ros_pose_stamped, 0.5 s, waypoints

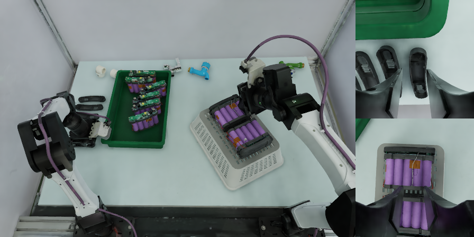R 342 -165 242, 67 39 -63, 50 -86 0, 31. L 324 425 34, 1 -22 -98, -100 8 -3, 36. Camera -177 4 963, 54 6 -84, 2 -100 -6
right_pose: {position: {x: 0.3418, y: -0.1651, z: 0.2420}, orientation: {x: -0.872, y: -0.234, z: -0.416, w: 0.114}}
right_gripper: {position: 0.0306}
left_pose: {position: {x: 0.3244, y: 0.4248, z: 0.0338}, orientation: {x: 0.672, y: -0.732, z: 0.086, w: 0.069}}
left_gripper: {position: 0.0363}

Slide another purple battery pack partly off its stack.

right_pose: {position: {x: 0.3416, y: -0.1652, z: 0.2415}, orientation: {x: -0.871, y: -0.234, z: -0.416, w: 0.114}}
right_gripper: {position: 0.0298}
left_pose: {position: {x: 0.3230, y: 0.3694, z: 0.1427}, orientation: {x: 0.794, y: -0.553, z: 0.249, w: 0.029}}
left_gripper: {position: 0.0545}
